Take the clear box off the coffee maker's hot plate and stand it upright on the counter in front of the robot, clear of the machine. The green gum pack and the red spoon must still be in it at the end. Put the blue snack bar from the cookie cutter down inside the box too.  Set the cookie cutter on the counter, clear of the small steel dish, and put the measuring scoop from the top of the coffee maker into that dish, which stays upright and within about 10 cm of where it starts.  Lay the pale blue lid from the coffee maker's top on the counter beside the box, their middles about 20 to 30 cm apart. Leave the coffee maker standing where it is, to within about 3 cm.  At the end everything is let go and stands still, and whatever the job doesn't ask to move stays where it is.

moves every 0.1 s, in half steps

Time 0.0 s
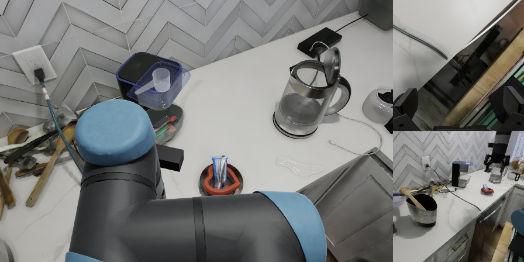C554 R480629290501600497597498476085

R497508517500514506460
R495516535498528513460
R491530563497552523460
R489538576495564530460
R488544589495572532476
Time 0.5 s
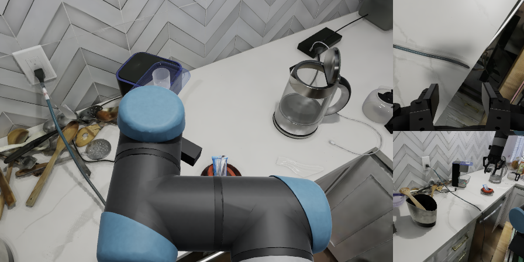C554 R478634302486599498583511446039

R488544589495572532484
R488544589495574532494
R489546587493574534500
R488546589495574535500
R488546589493572534500
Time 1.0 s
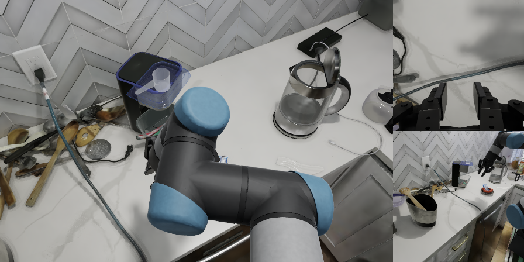C554 R475643324462592512535526410028

R488546589493574534500
R489546587493574534500
R489546587493574534500
R489546587493572534500
R490548589493572534500
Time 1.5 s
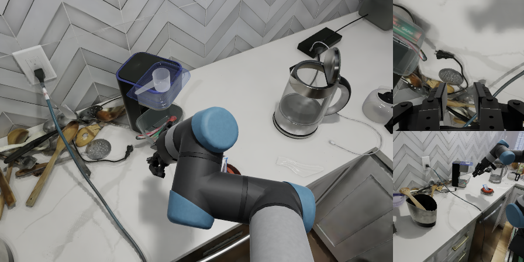C554 R472651345452581535472524407028

R489548587495572535500
R489546582495570532500
R489544576493566531500
R490536556494550522500
R492528541495536518500
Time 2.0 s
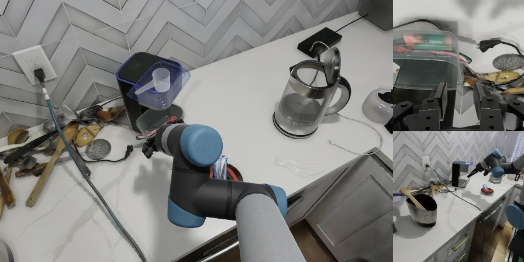C554 R470659363458571556427509432028

R494516517497516508500
R497510506498506504500
R497506497
R499504499
R497506497
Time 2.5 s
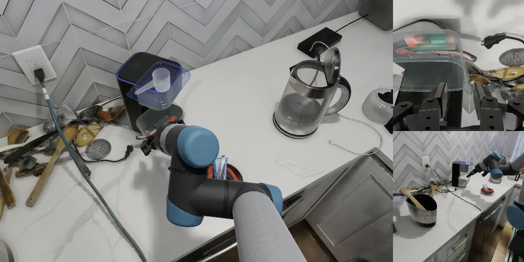C554 R470661365458570557424507436028

R497504497
R499504499
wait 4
R487518512504494499500
R472536526509488497500
R458554540510484496500
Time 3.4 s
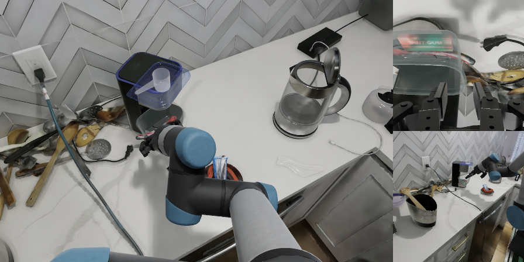C554 R467665368456569557427510433028

R453558547510484496500
R455556548507490496500
R459554547504494499500
R469540537
R478528529
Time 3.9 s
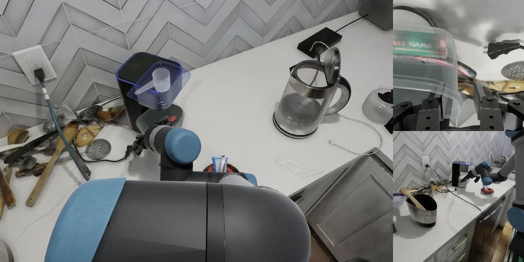C554 R458677377454568557431513429028

R488510514500500500472
R496504507500500500472
R499498501500500500473
R499498501501500499488
R499498501500500500495
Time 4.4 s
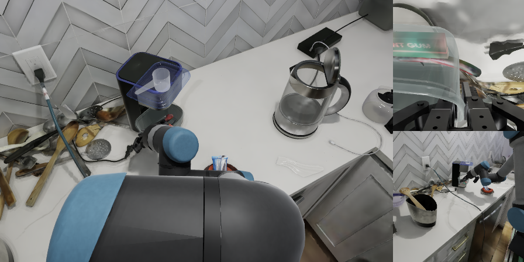C554 R457678378454568557431514429006

R499500501500500500495
R499500501500500500495
hold
hold
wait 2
R504484493
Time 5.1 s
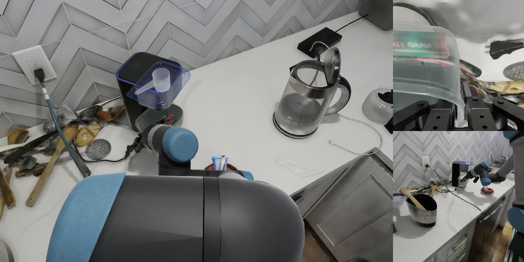C554 R457678378454568557431514429005

R510466485
R532466453
R550480428
R544494392
R526496376
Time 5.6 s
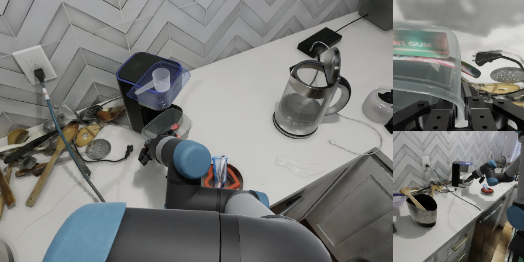C554 R464674363454568557431513429005

R490500361
R466500362
R451512373
R456524384
R472552424
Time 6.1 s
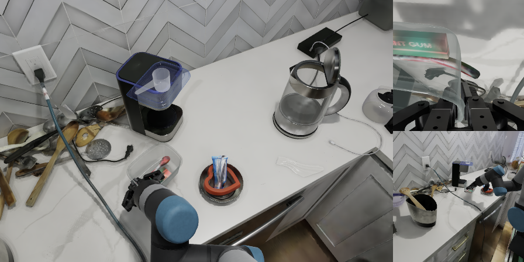C554 R457678334454568557431514429005

R483570456
R493566487
R497546494
R500520500500500500523
R500508500500500500523
